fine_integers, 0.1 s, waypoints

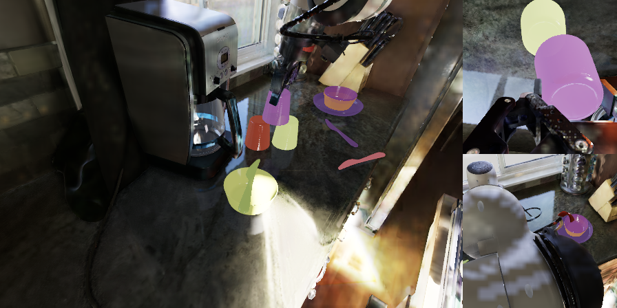R 568 -22 153, 18 3 -98, -18 98 0, 62. Camera 264 531 430, 51 -61 -61, -76 -65 2
56759,-2201,15295,-2645,29464,173,6181

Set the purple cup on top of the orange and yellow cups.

57116,-2449,15299,-2618,29572,229,2218
